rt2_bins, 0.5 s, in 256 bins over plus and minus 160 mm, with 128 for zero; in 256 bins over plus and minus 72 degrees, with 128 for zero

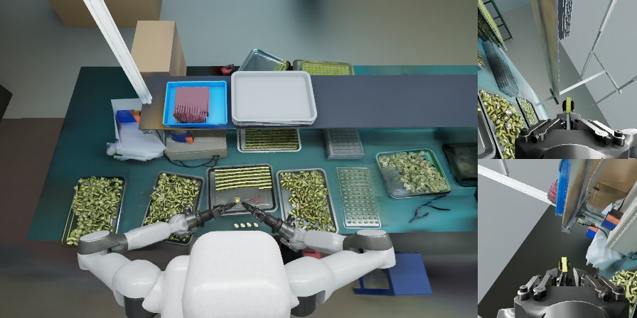R 318 -82 233, 49 84 22, 47 -4 -88, 29. L 321 -41 234, 33 -92 20, -47 3 88, 6. Camera 67 -36 1339, 40 -2 -92, -2 -100 2

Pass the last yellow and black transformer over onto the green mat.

0 139 146 133 128 128 128 172 128 128 128 128 128 128 250
